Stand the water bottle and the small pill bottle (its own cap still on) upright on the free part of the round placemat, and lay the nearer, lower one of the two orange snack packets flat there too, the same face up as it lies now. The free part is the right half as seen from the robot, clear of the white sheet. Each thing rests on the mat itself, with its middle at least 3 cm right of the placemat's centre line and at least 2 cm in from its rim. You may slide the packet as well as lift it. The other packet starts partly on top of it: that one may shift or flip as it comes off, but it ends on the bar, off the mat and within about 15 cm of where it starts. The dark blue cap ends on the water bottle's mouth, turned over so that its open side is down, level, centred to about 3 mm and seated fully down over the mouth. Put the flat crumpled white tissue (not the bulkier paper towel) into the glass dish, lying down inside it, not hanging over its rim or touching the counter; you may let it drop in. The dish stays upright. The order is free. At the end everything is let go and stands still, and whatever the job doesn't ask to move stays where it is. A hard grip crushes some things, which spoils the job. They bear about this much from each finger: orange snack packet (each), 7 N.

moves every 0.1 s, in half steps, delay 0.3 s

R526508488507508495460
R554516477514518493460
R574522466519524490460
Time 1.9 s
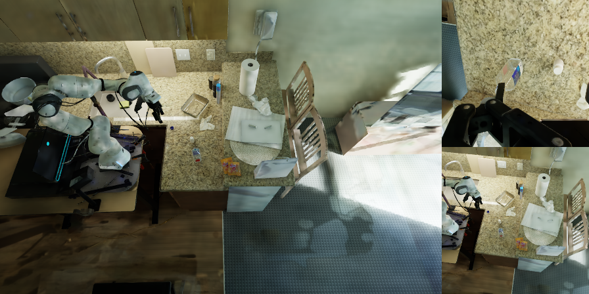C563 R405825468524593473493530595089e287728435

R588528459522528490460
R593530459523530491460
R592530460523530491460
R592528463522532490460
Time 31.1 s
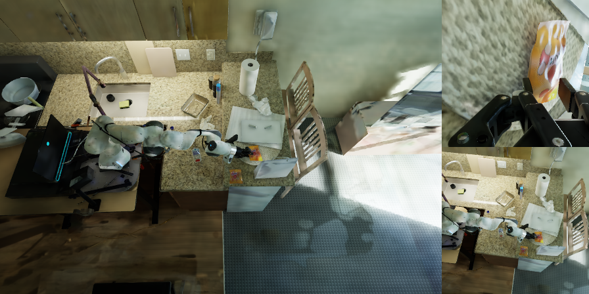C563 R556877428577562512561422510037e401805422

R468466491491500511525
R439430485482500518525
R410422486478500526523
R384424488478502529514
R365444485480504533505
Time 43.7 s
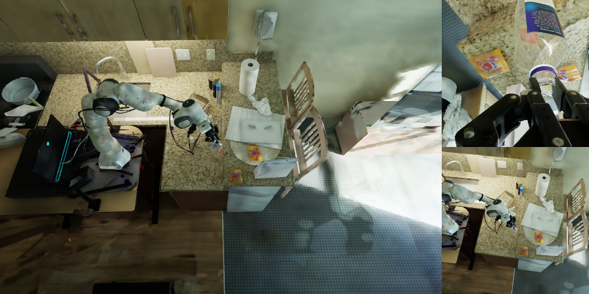C563 R501829429545588483538499592022e361734441

R605530503499482502490
R607534502500480503490
R610536504500478503490
R618534506502476504490
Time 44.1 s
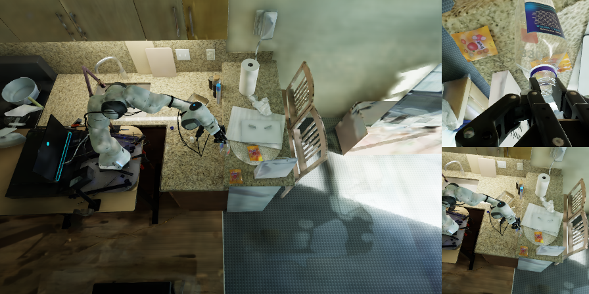C563 R513828428548587487527499596022e369740440

R603536506502480504490
R605542506502480504490
R604546510503478503490
R602546513503478503490
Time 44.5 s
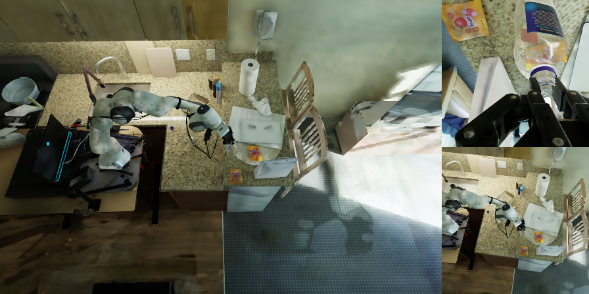C563 R525827426549587492516500599022e378747437

R595548513503482503490
R576548513503486503490
R557556517506492502490
R541564519506496502490
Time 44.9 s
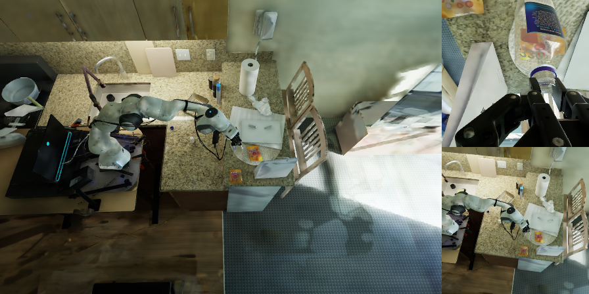C563 R536827425549587496506501600022e386756433

R530568520506498502490
R523566522505498504490
R520562523505498504490
R519554521
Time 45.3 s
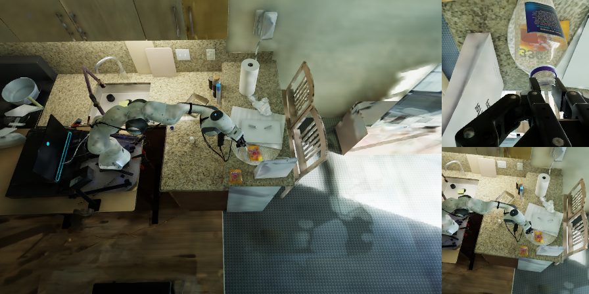C563 R541830424549587497503502600022e390763432

R516554519
R514556517
R513558519
R513554519
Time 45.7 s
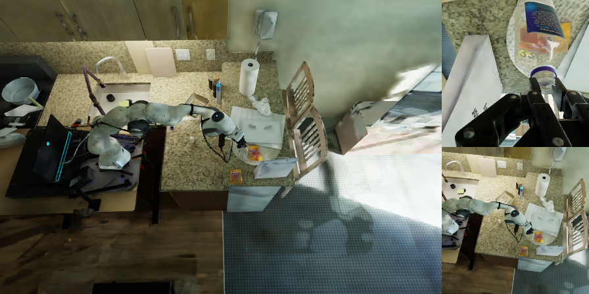C563 R542833425549587497503502600022e392765432

R514548520
R514544520
R516542519
R514542517
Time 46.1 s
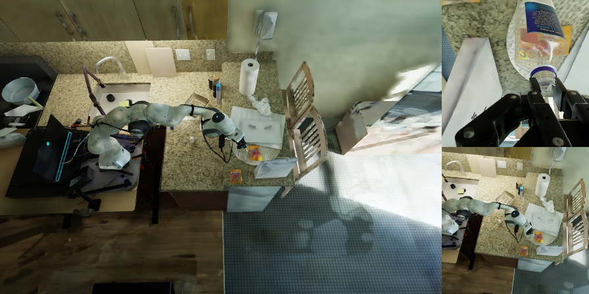C563 R542835425548587497502502600022e392766432

R514542517
R513540516
R511532512
R508518507
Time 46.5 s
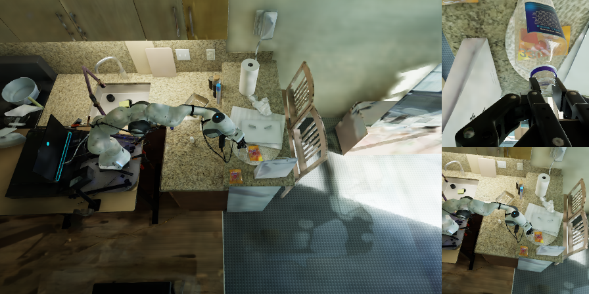C563 R542836426548588498502501600022e393767432

R504504501
R500496500
hold
R496498499
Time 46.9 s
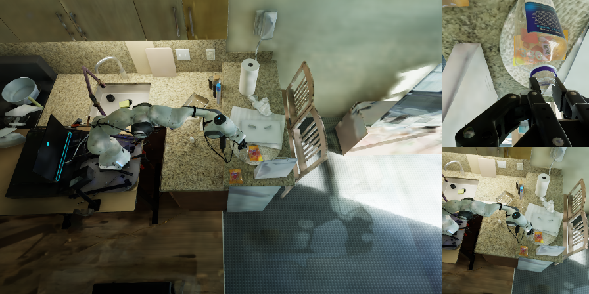C563 R544840427548588499502499600022e394771432

R496498499
R496498499
R496498499
R496498499
R496498499
R496498499
R496498499
R496498499
R496500499
R496500499
R496500499
R496500499
R496500499500500500532
R496500499500500500532
R496500499500500500532
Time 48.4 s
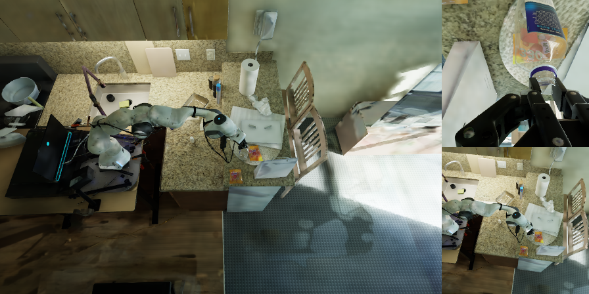C563 R544840427548588500502499600022e394771432

R496500499500500500524
R497502500500500500515
R497502500500500500506
hold
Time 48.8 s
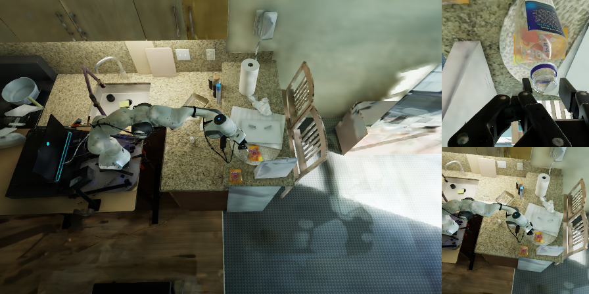C563 R544840427548588499502499600046e394771432

hold
hold
hold
R503498503
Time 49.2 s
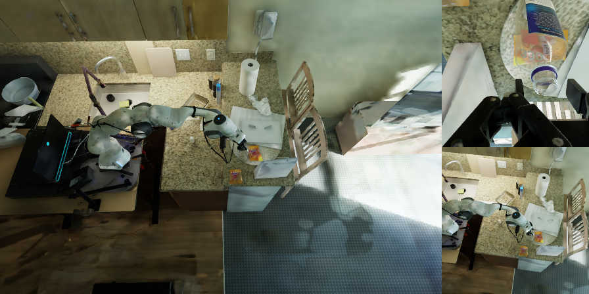C563 R543840427548588499502499600053e394770432

R503498503
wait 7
R472498502
R441494505500498503500
R413490507500496506500
R395498518499494507513
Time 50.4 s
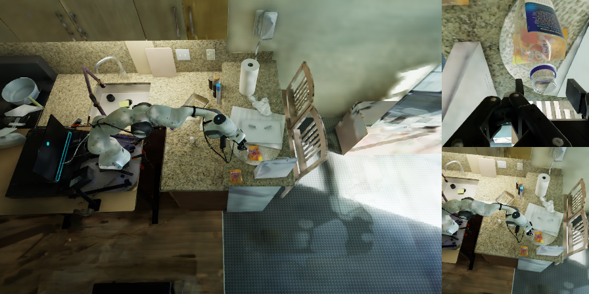C563 R543840427549587499502500600053e393768432

R387508530501494508513
R384520537501494508511
R389532544501494508500
R394538544499494507500
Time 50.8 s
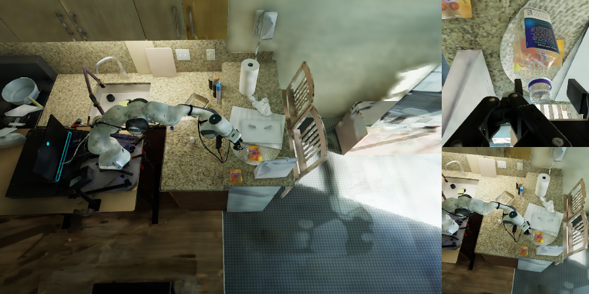C563 R534840428547588500500500600064e388759433

R399542545498494506500
R403542543499494504500
R405540543499494504500
R410538541499494504500
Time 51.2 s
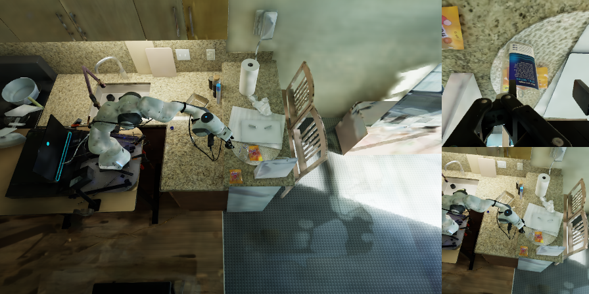C563 R520846435544590502498499600066e381750435

R434522528
R438520529497496503500
R437522530
R429530537499498504500
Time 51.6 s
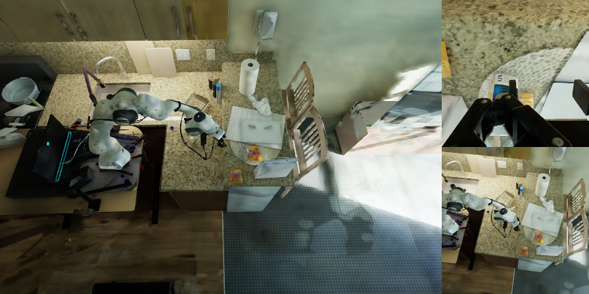C563 R507853442542591503495499600066e376745437

R423536544499498504500
R420538545499498504500
R421536546500498503500
R446520530
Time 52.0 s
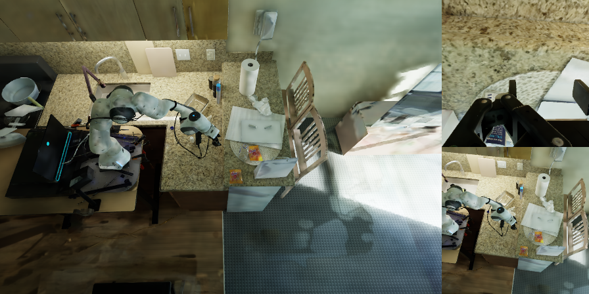C563 R498859447540592503492500600066e373743439

R447520528500500503500
R444522531
R435528539500498503500
R451520532
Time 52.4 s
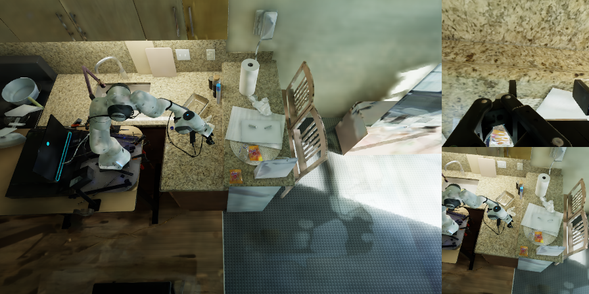C563 R487865452538592504490500599066e370741441

R450522534
R447522534500500503500
R438528539
R431532544500498503500
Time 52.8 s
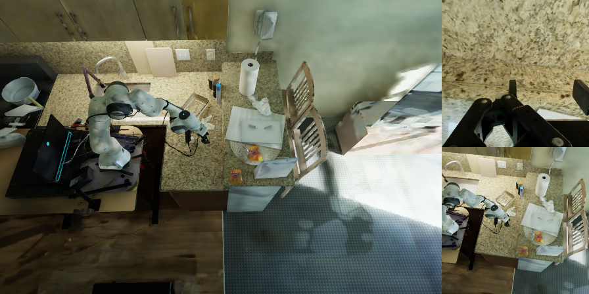C563 R479870457536593505488500599066e369740443

R431534544500498503500
R431536544500498503500
R455520528
R455522528499500502500
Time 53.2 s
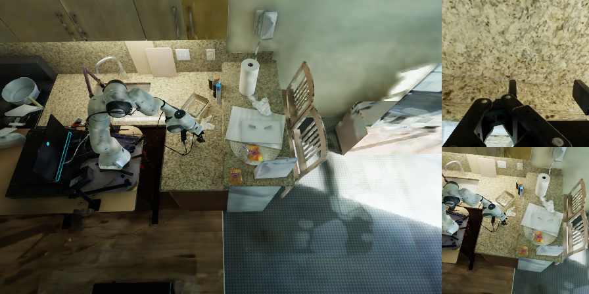C563 R468877464534594505485500599066e367739445

R455526528499500502500
R449530532500500503500
R460524529
R468524522500500500500
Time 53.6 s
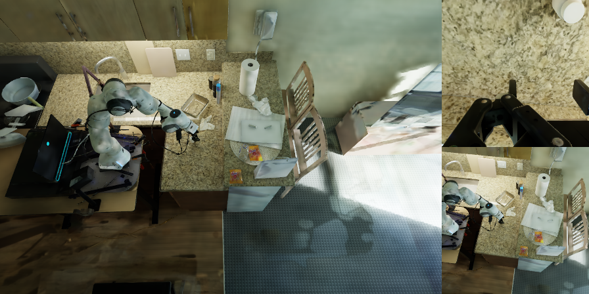C563 R459882468532594506484500599066e366739448

R476524519
R480524517500500500500
R486524517
R493522515
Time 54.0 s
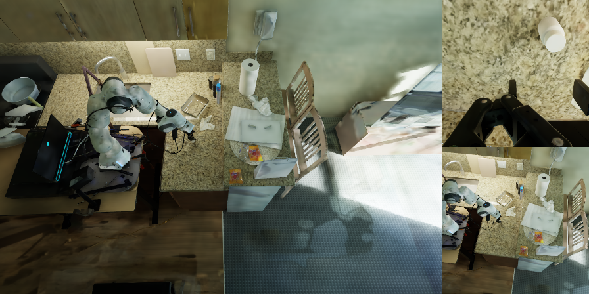C563 R450886472531595506482500598066e365739450

R498520514
R501520514
R502520513
R502520513
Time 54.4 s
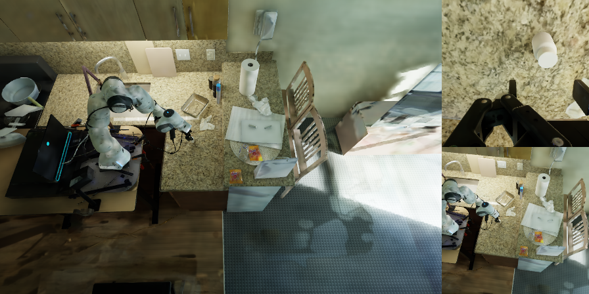C563 R446888473530595506481500598066e365739452

R502518513500502500500
R507516511
R512510508
R516508506
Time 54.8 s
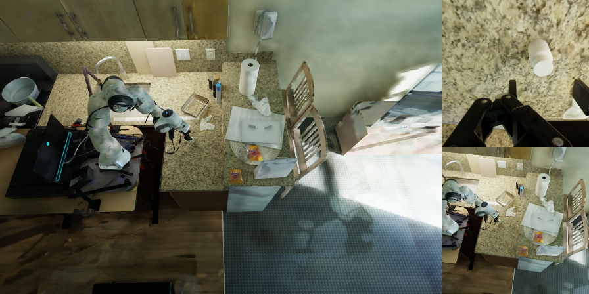C563 R444890474530595506480500598066e365740453

R516508506
R516508506
R518508507
R518506507
R518506507
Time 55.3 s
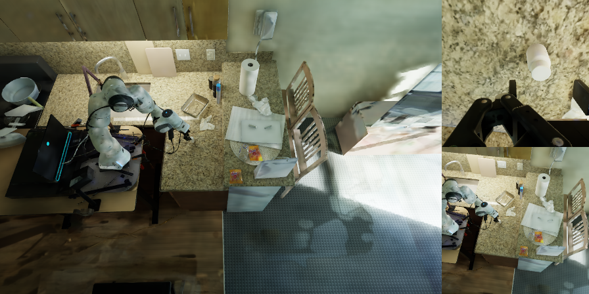C563 R443891475530595506480500598066e365740453

R516504506
R510502503
R504502501
hold
